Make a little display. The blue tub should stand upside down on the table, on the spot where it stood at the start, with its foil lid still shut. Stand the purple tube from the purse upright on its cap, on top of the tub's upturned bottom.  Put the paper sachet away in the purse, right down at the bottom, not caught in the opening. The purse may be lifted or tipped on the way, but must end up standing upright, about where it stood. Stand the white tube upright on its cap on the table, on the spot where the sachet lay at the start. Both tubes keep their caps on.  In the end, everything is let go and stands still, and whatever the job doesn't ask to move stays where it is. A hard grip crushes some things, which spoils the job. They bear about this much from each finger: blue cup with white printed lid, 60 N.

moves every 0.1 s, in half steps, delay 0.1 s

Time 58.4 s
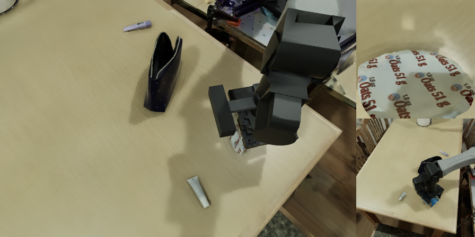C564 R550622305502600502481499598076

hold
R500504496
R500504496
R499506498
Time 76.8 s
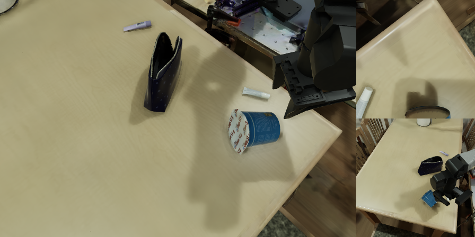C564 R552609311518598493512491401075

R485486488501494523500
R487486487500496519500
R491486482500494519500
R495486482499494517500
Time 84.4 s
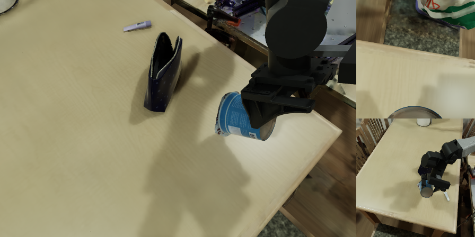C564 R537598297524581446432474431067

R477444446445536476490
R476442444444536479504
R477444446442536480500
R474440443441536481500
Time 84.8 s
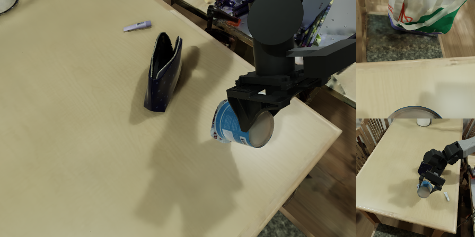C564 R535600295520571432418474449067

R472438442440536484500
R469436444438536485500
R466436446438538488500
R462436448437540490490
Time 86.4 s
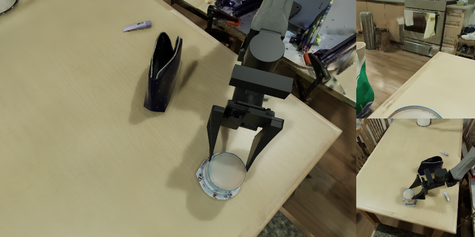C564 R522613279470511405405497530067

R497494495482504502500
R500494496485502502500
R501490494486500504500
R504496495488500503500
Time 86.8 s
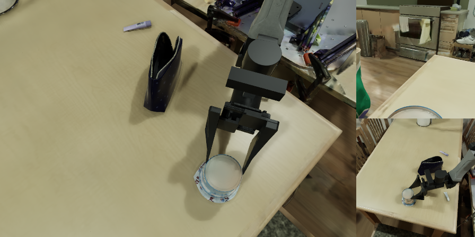C564 R521615278467506406406499533067

R505500497490500504500
R505504497492498503500
R504502500495498503500
R504502500
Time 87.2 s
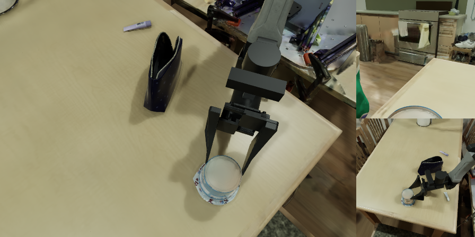C564 R521615278467503406406499533067

R504502500
R504502500
R504502500
R504502500
R504502500
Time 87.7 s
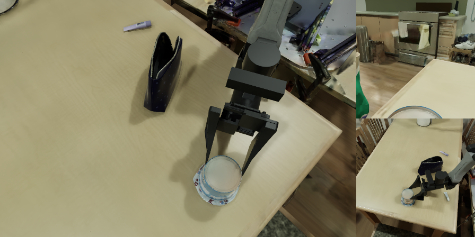C564 R521615278467502406406499533067

R504502500
R503502501
R503502501
R503502501
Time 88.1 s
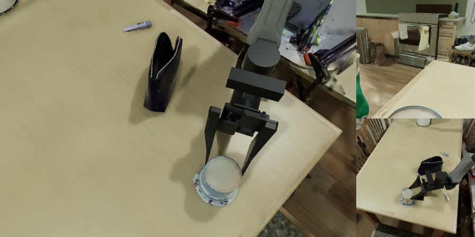C564 R521615278466501406406499533067

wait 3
R503502501500500500514
R503502501500500500509
R503502501499500498507
hold
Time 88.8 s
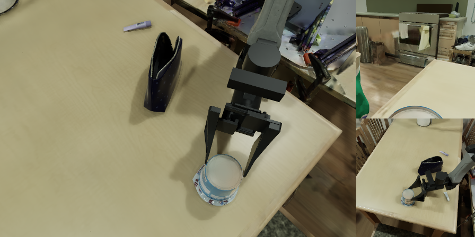C564 R521616278467502406406499533075

R497496499
hold
hold
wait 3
R502488511
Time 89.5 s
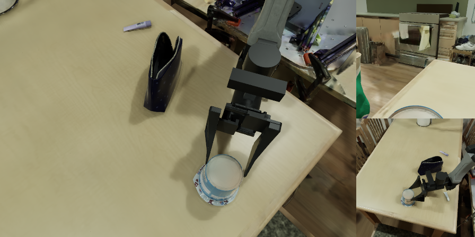C564 R521616278467502406406499533075

R507478522
R512464537
R513438544498502501500
R514420541500510496500
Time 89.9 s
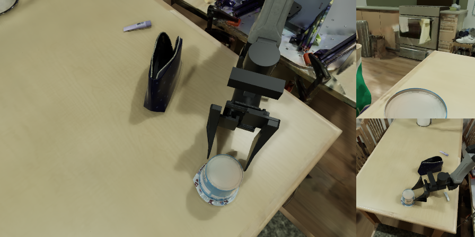C564 R524619284467506406406499533075

R513424539502516489500
R517456541512524478500
R517492546523530469500
R515516550529534463500
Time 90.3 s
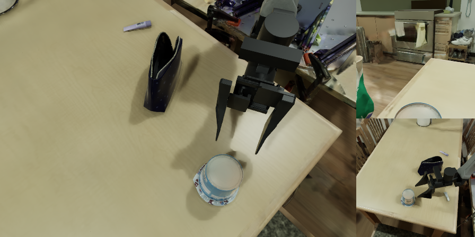C564 R527607288461508408408506539075

R512526556532538461500
R511526562534538460500
R512524564534540460500
R512518564532540461500
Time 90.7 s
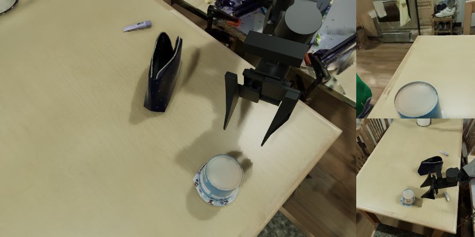C564 R531610295451528418418517555075

R514510560529540460500
R515502557528538461500
R513498558528538461500
R514496560528538461500
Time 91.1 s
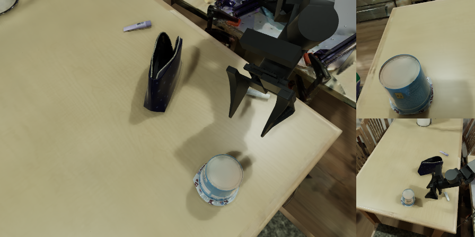C564 R533613300446546430430523568075

R519498564528538461500
R523496566528536461500
R526496567526536460500
R525492565525536461500
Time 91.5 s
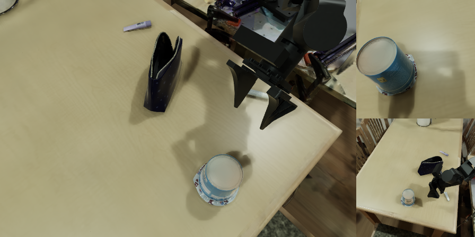C564 R537615307447566448450526583075

R524490563524536459500
R525490562523534457500
R530494562522534456500
R526500564520534454500
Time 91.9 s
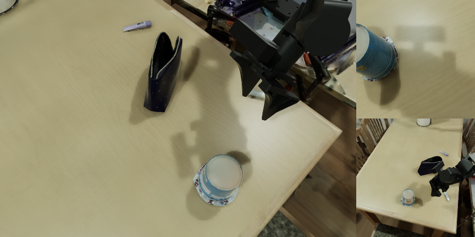C564 R540614312452578460467526591075

R528504563520534454500
R529504560519534452500
R530502554519534452500
R529500550518534453500
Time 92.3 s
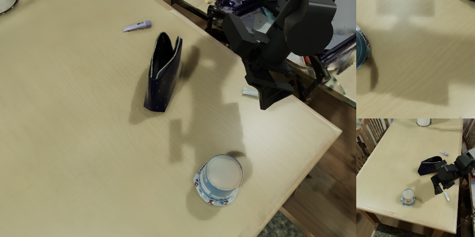C564 R543615320466591475491523597075

R530498547518534453500
R531496545518532453500
R529492538519530455500
R524490530515522467500
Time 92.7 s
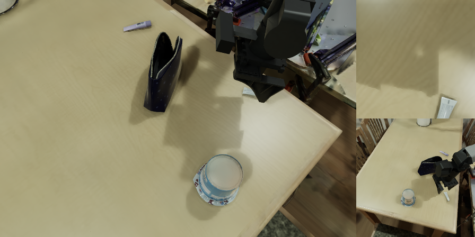C564 R545616325481597485510517598075

R522488527514520470500
R521488525512520471500
R517486523511522469500
R517488523510524470500
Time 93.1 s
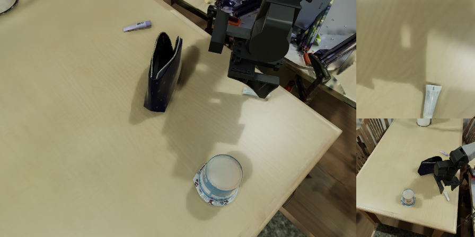C564 R548616329495600494524507597075

R517486523510524467500
R515486516507516477500
R512486511504510483500
R509486506502504492500
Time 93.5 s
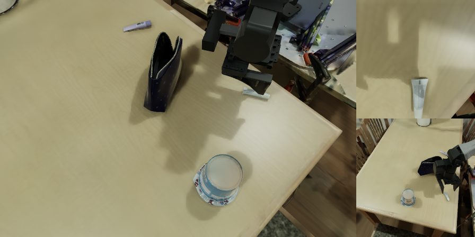C564 R549616331506600497533501594075

R505486504
R503486505
R503486505
R499488503
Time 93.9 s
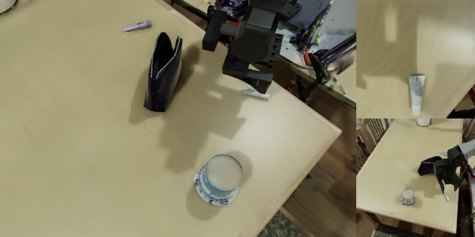C564 R550616332508600498534499594075

R497488499
R497492499
R497494499
hold
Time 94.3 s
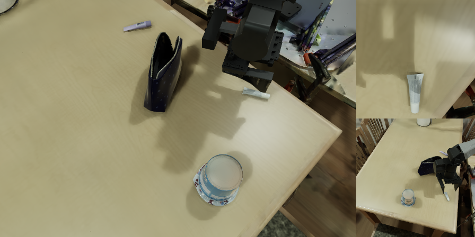C564 R550615332509600498534499594075

hold
hold
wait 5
R501514497498500501468
R502528496498500501468
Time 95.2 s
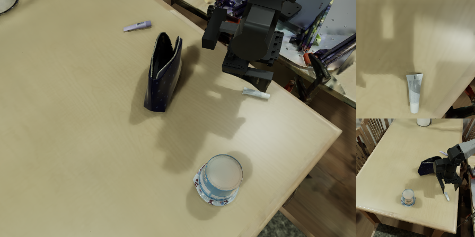C564 R550615332509600498534499594061

R507552496498498501482
R509570499
R512576500
R509562499
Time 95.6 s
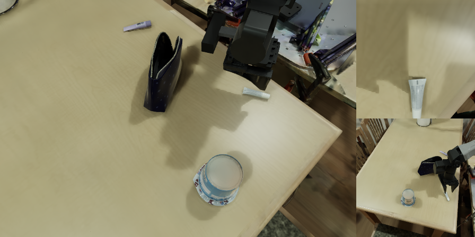C564 R550619331508600496534501594043

R508560497
R509556499
R513556501
R513554506506500498500
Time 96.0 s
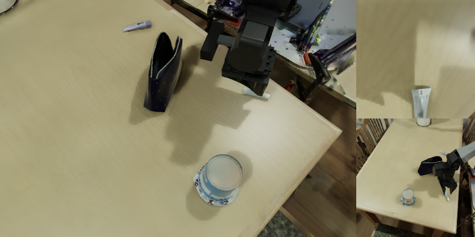C564 R550625330507600495534502594042

R513546506508500497500
R511544507506500498500
R511546507506500498500
R513548509506500498500
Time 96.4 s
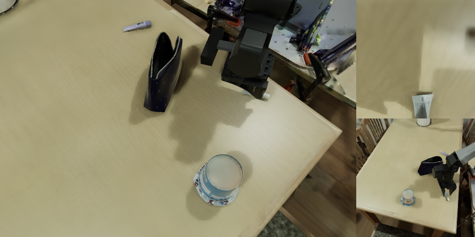C564 R550627330507600495534502594042

R514548510508500497500
R512544511508500497500
R512536511508500497500
R512532511508500497500
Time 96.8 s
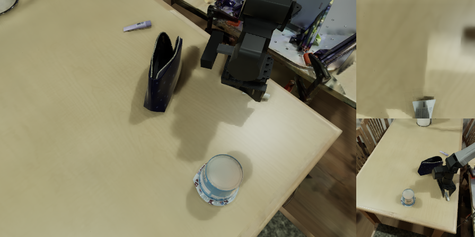C564 R550629329507600495534503594042

R513532513508500497500
R513532513508500497500
R510528512508500497500
R507516507
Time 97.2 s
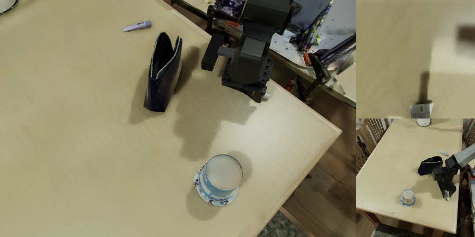C564 R551632331508600497534500594042

R500504500
hold
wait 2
R500498500498500501495
R500498500498500501495
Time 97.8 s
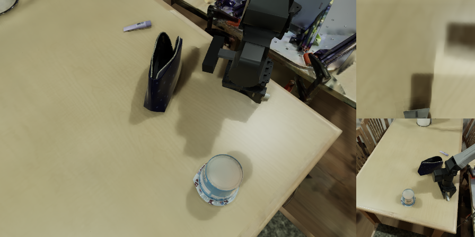C564 R552633331509600498534499594040

R498498501498500501490
R500496500500500500490
R499496498500500500495
R499496498500500500490
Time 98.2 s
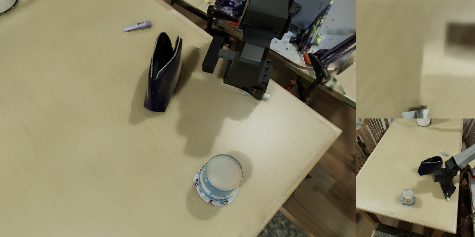C564 R552634331509600498535499594024

R499496498498500501490
R500496500500500500491
R500496500500500500493
R500496500500500500495
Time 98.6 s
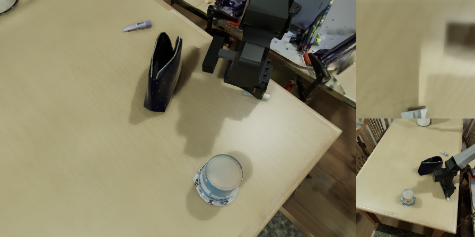C564 R552634331509600498535499594015

R500496500500498500494
R500496500500498500495
R500496500500500500495
R499496498500500500505
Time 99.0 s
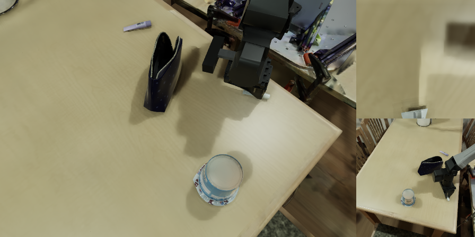C564 R552634331509600498535499594015

hold
R499496498
R498496497
R498498497
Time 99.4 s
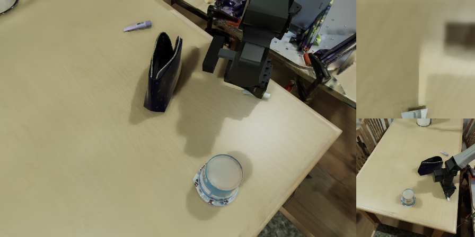C564 R552634332509600499535498594015

R498498497
hold
hold
R497482499
R497464499
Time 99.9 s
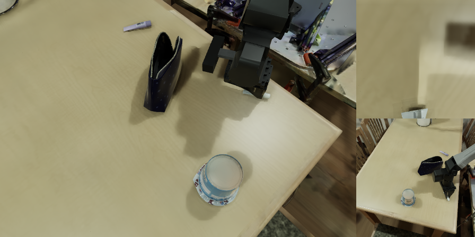C564 R552633331509600499535498594015

R483438492498496508500
R469420484499492517500
R448432474502488529500
R435452472505486537500
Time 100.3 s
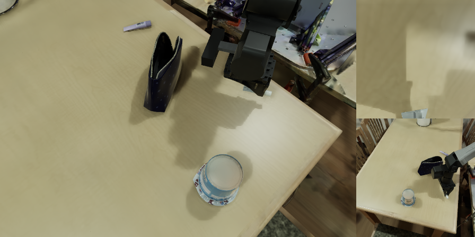C564 R547622326502600495533504594015

R449482490510488531500
R448500493514488534500
R441510490518488536500
R450516492517488530500
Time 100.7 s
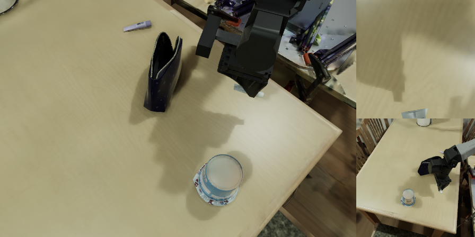C564 R539615320484599493526511596015

R440510484513488535500
R433508481512488537500
R441510481511490533500
R433512476510490534500
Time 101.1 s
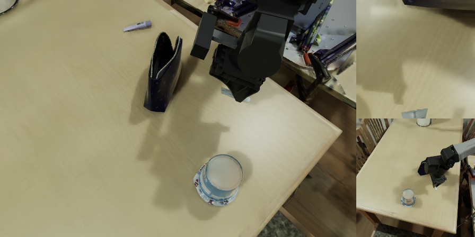C564 R529613316468594493520513597015

R426514473510492539500
R432514472508492535500
R423514468507494538500
R415514466507494541500
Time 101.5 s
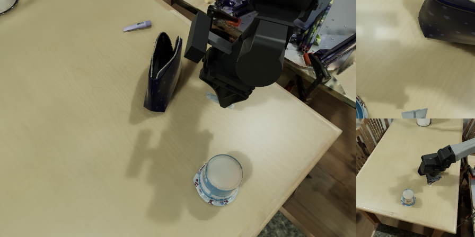C564 R522612313455589494515514598015

R420516468506494536500
R415518466506494539500
R409520468507496541500
R410518470506498539500
